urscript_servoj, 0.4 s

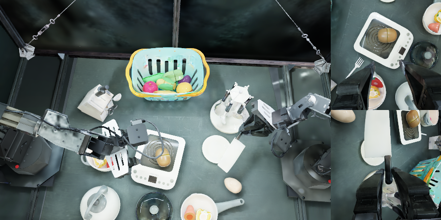R joints -43 -36 59 -133 -51 32, 80 -219 143, -15 67 -72, 30 73 61, 13. L joints -10 -13 33 22 47 -43, -11 109 165, 17 -47 -87, -94 -34 0, 45. Camera -258 11 1020, 41 2 -91, 5 -100 0
servoj([-0.7586, -0.6200, 1.0293, -2.3167, -0.8830, 0.5648]) # right
rq_move(203) # right
servoj([-0.1760, -0.2313, 0.5809, 0.3837, 0.8166, -0.7555]) # left
rq_move(67) # left

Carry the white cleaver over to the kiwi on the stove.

servoj([-0.4217, -0.5811, 1.0524, -2.1957, -0.4931, 0.6889]) # right
rq_move(255) # right
rq_move(70) # left
